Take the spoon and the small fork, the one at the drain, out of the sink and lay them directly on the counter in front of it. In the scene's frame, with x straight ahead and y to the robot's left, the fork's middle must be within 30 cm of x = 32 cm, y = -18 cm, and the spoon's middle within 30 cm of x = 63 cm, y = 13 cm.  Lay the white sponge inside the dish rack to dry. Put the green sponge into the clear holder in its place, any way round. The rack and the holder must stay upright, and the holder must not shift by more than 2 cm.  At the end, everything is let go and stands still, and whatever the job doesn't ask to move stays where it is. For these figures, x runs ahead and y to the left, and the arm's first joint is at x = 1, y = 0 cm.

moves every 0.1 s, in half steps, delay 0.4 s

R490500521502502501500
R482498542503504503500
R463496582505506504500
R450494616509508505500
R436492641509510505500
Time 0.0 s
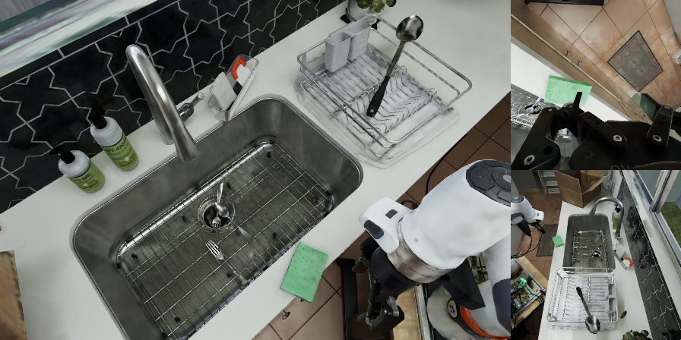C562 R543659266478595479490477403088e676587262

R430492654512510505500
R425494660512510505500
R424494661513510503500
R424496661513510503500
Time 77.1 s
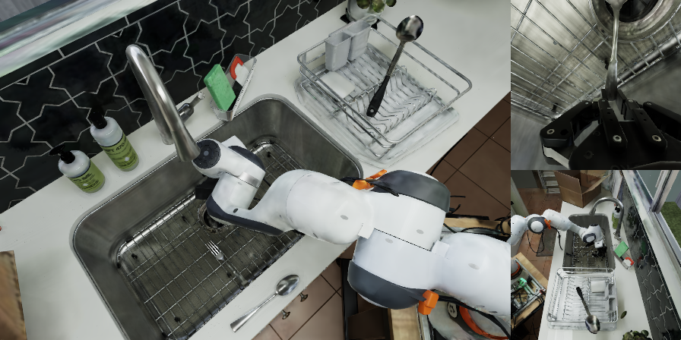C562 R474737372505593535401501512020e553623283

R591442447496516507490
R575448454496514507490
R579422449495520509490
R587400446494526510490
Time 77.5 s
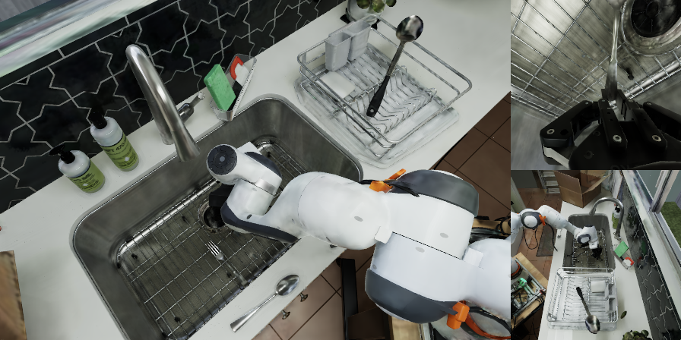C562 R485736365507594533401503514020e557613278

R595374445494532510490
R603358439489534509490
R581390446491526508490
R581390443489526509490
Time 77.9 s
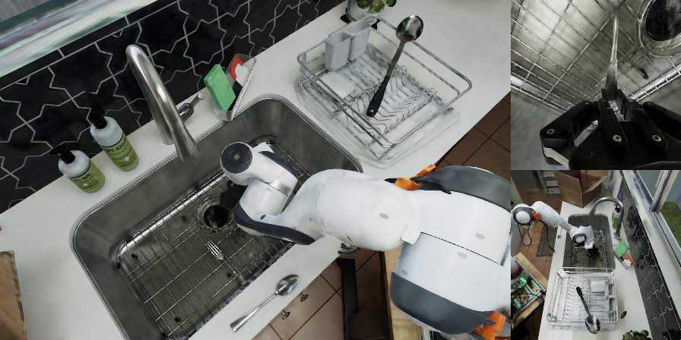C562 R495729360508595530402502520020e563603274

R584390443489530509490
R595380439489534509490
R599370432486536509490
R610380418485538511490
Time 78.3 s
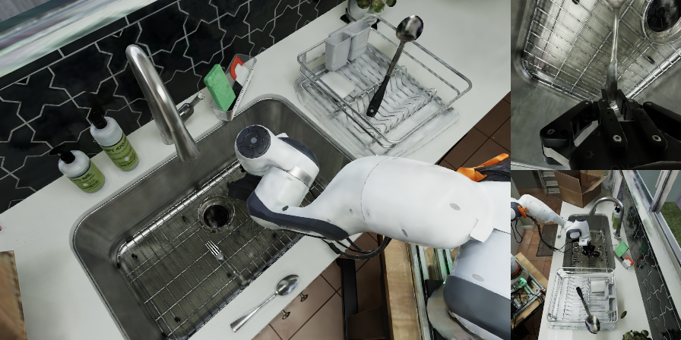C562 R505712356509596526405501532020e575590270

R618394407487540512490
R614426403488536514490
R605454400490532515490
R595474403491528513490
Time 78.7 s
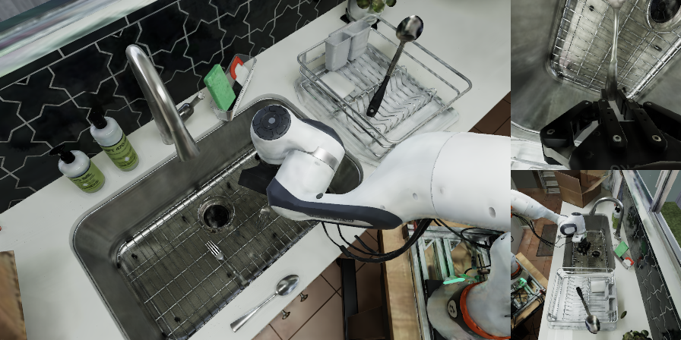C562 R516695352513597522411501545020e592579270

R568488421494522513490
R563494427496520510490
R567498431498522509490
R577502426499524507490
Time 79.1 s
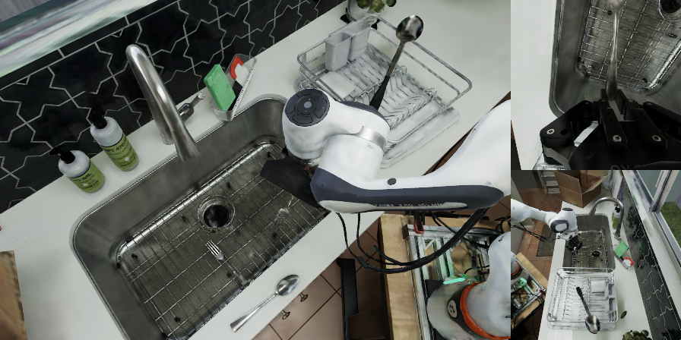C562 R532684342515598517419502559020e617572276

R562502440501520508490
R564502439499522510490
R571502437499522510490
R576504434501524508490
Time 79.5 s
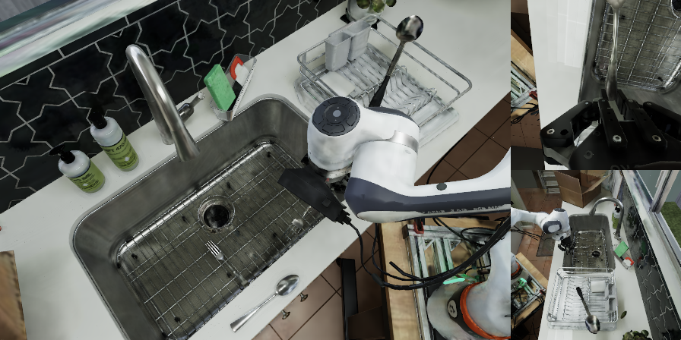C562 R541682333515598513425502566020e633572279

R563504443501520508490
R545520454502514510490
R529534467502510510490
R519544475502508507490
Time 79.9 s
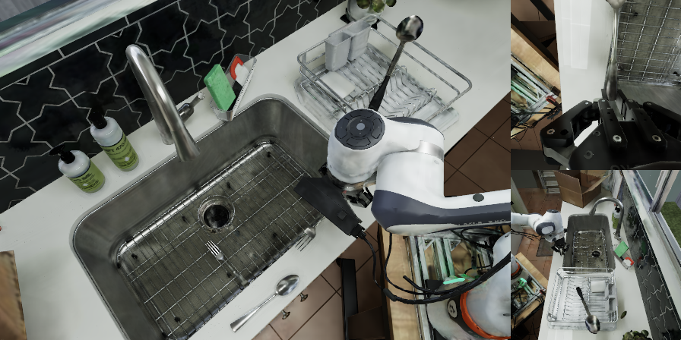C562 R551683326516598511431503572020e644574279

R510544479502508507490
R504540483502508510490
R499532489502508510490
R498528493502506510490
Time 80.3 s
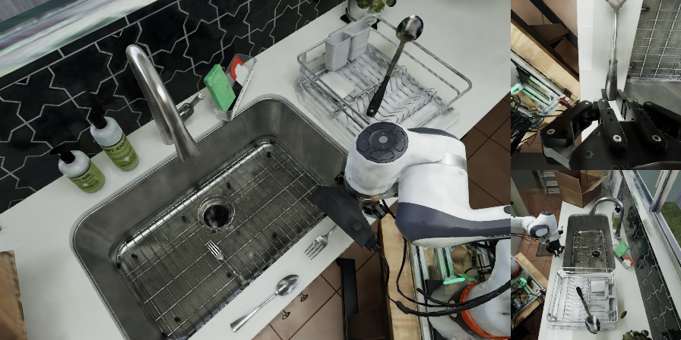C562 R558686320516598510435503576020e653576278

R494528495502506507490
R493530496502506507490
R491532498502506507490
R493534499502506507490
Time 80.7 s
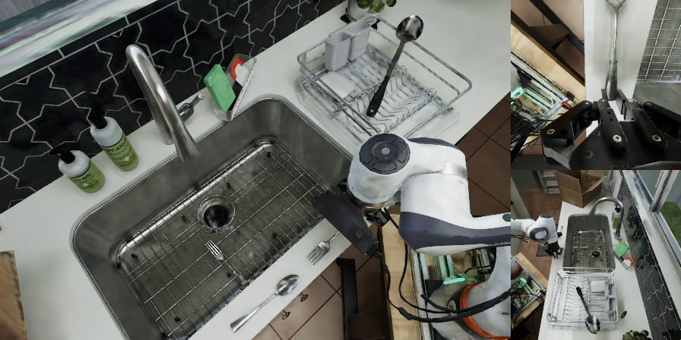C562 R560690318516598510436503577020e653576277

R494528500502506507490
R496522499502506507490
R494516498502506507515
R493512499502506507515
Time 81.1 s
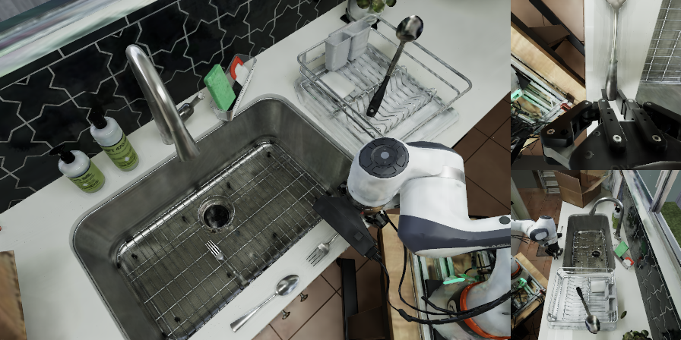C562 R560692318516598510436502577020e652575277

R493512499502506510515
R493512499502504510506
R497512497502504507500
R500508494
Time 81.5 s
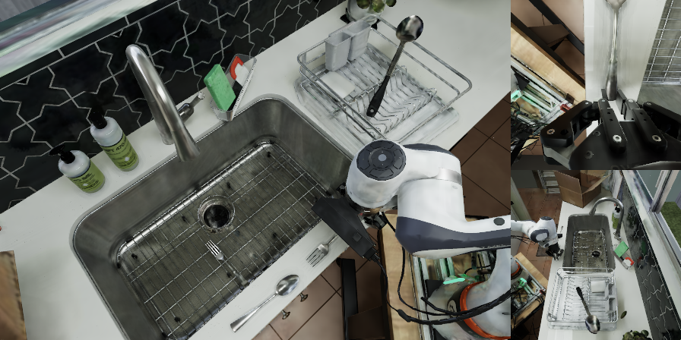C562 R560693318516598510436503577024e651575277

R500502494
hold
R498496499
R500496500
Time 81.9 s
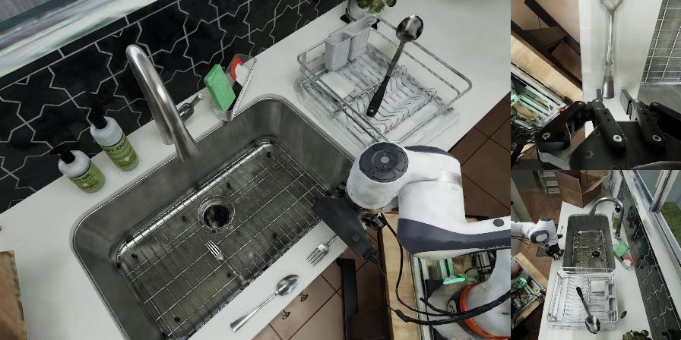C562 R559695318514598511437500578034e651575277

hold
hold
hold
hold
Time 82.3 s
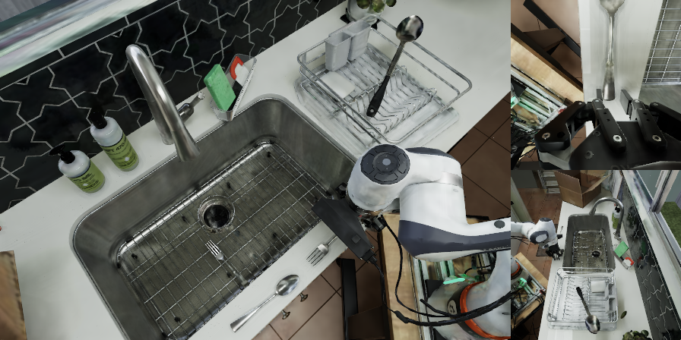C562 R559695318513599511438499578034e652575277

hold
hold
R507464495
R512430489
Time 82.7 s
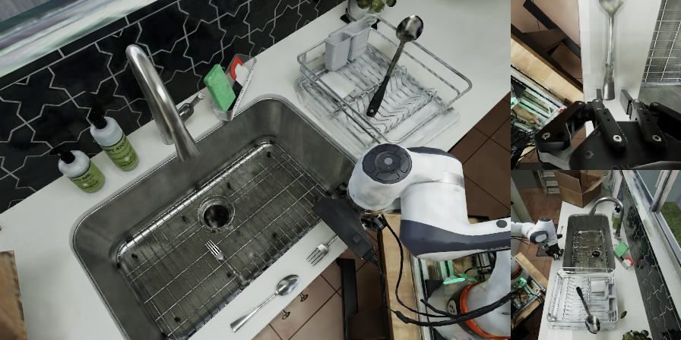C562 R559695318512599511438499578034e653576277

R516396485
R516374479
R515368473
R516368472
R513406476
R507442480493498499500
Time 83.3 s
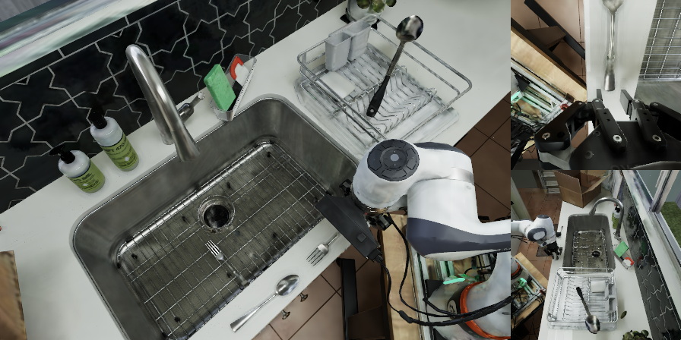C562 R560687318513598512438499578034e658578276

R503474484494496498500
R501490487494496495500
R499492489494496495500
R499494489494496495500
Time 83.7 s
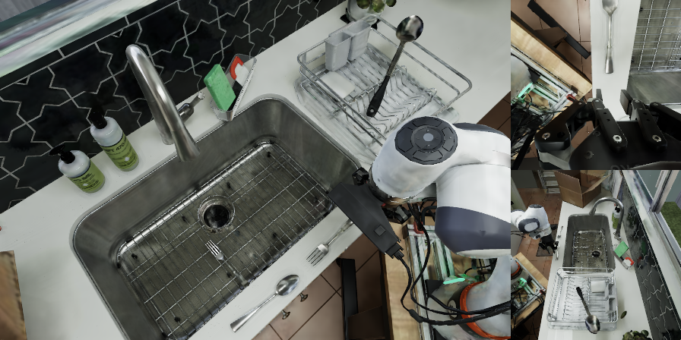C562 R562671316511598513439496579034e668582274

R498492493495496496500
R497494497
hold
hold
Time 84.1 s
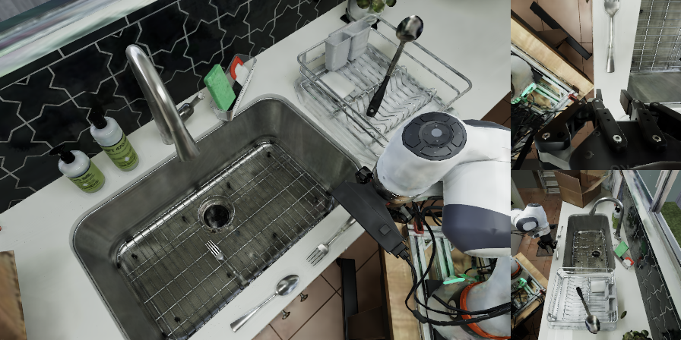C562 R563669314511599512439497579034e669583274

hold
hold
hold
hold
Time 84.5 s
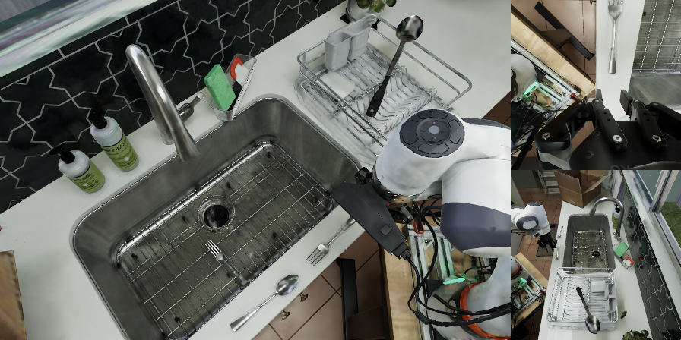C562 R562668314512599510437500578034e668582274

hold
hold
hold
hold
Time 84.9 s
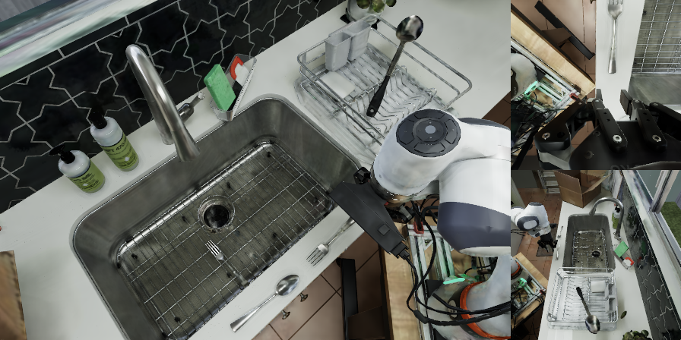C562 R562668314513599511437500578034e667582273

hold
hold
hold
hold
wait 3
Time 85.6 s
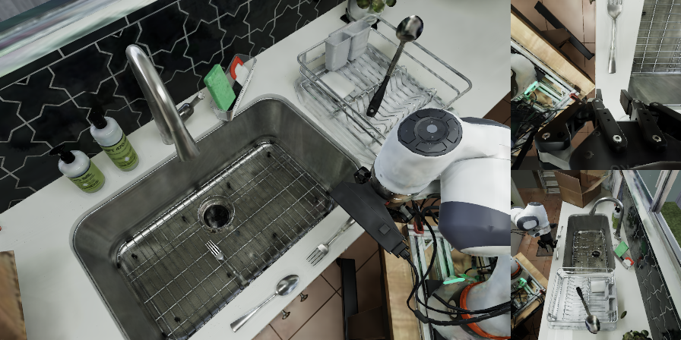C562 R562668314512599510438500578034e668582273

done
